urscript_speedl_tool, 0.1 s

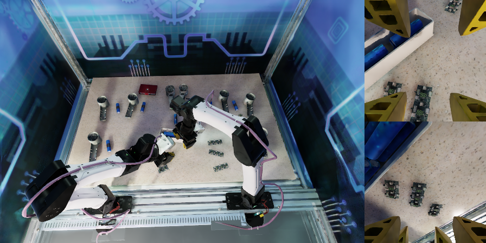R -2 798 395, -22 96 -17, 60 0 -80, 51. L -61 821 360, 61 65 44, 58 1 -81, 44. Camera 901, 0 84 54, 100 0 0

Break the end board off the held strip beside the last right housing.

speedl(in_tool([0.000, 0.000, 0.000, 0.00, 0.00, 0.00]), a=5) # right
rq_move(117) # right
speedl(in_tool([-0.109, -0.082, -0.021, -0.19, 0.05, 0.23]), a=5) # left
rq_move(138) # left
